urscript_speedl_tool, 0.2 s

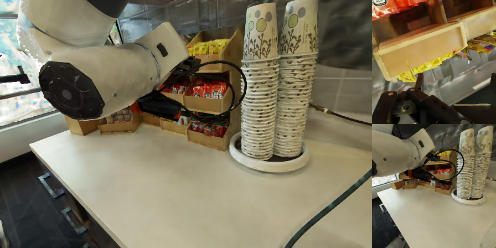R -26 24 520, 31 -3 95, -92 -28 29, 88. Camera 342, -4 39 92, 99 11 0

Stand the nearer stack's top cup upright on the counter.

speedl(in_tool([-0.082, -0.179, -0.096, 0.54, -0.38, -0.43]), a=5)
rq_move(0)
